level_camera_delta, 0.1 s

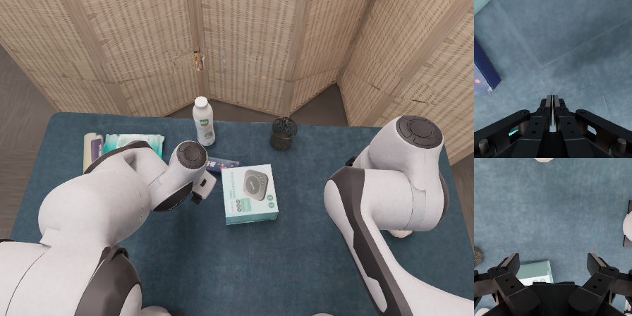R 285 746 245, 0 100 0, -5 0 -100, 85. L -171 955 347, -25 96 12, -46 -1 -89, 2. Camera 1047, 2 90 43, 100 -2 0

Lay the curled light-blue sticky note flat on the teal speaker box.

L525455504494495480498
